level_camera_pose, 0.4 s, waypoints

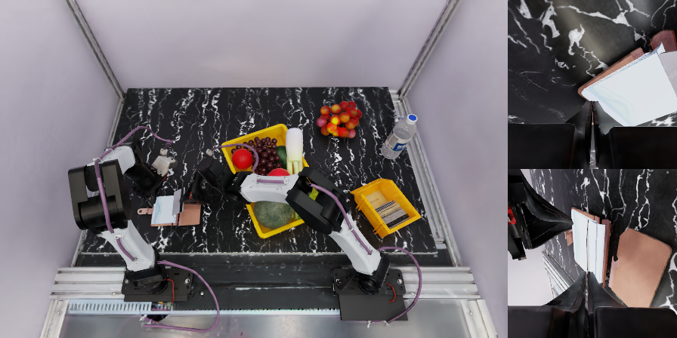R -232 903 419, -77 59 24, 61 79 3, 1. L -348 948 430, 18 98 1, 82 -15 -55, 0. Camera 963, -1 86 50, 100 1 0
R442726355423559524561579503001 L413737357518598501582485445000

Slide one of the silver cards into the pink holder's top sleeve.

R441728353420557521559581503000
